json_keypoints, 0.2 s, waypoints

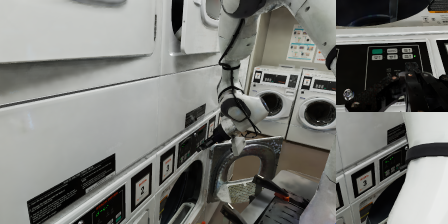R 512 -227 1041, 64 15 -75, -19 98 4, 0. Camera 30 525 1505, 64 -70 -32, -72 -69 6
{"arm": {"points": [435.0, -245.6, 1131.0, 514.2, -237.0, 1040.7, 510.5, -217.4, 1041.6]}}

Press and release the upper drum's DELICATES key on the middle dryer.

{"arm": {"points": [448.9, -259.2, 1097.8, 533.7, -252.1, 1012.6, 529.6, -232.5, 1012.6]}}
